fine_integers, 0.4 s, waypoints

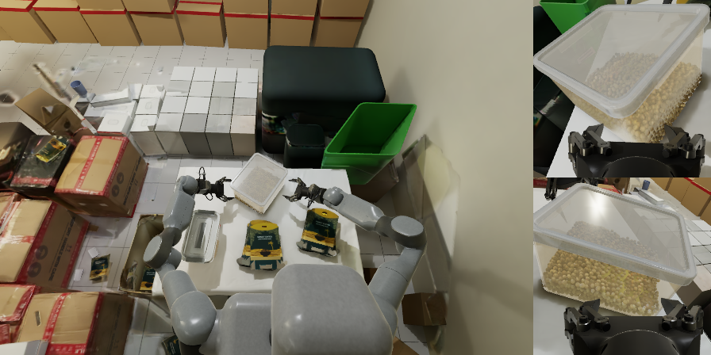R 639 -61 108, 43 66 -62, 90 -36 25, 88. L 633 221 80, 28 -71 -65, -95 -12 -28, 89. Camera 47 52 1307, 48 0 -88, 2 -100 2
63851,-6126,10788,-20558,-15806,-11929,8844,63339,22132,7995,18232,-18293,10988,8869

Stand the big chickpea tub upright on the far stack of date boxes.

70756,-9548,10566,-18204,-18629,-11657,8940,63186,22745,7496,18739,-18059,11540,8940
